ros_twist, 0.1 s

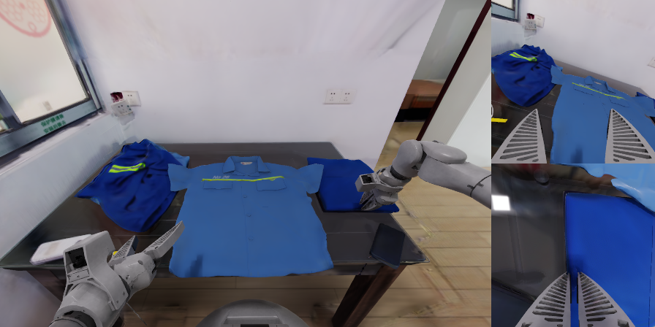R 465 -447 37, 34 -1 -94, 94 -5 34, 10. L 215 251 195, 93 -3 -37, 10 -95 31, 119. Base. Camera -113 26 617, 84 0 -54, 0 -100 0

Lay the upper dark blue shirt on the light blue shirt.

right_twist: {linear: {x: -0.006, y: 0.005, z: 0.056}, angular: {x: 0.02, y: -0.10, z: 0.00}}
right_gripper: {position: 0.000}
left_twist: {linear: {x: 0.000, y: 0.000, z: 0.000}, angular: {x: 0.00, y: 0.00, z: 0.00}}
left_gripper: {position: 0.119}
cmd_vel: {linear: {x: 0.000, y: 0.000}, angular: {z: 0.00}}
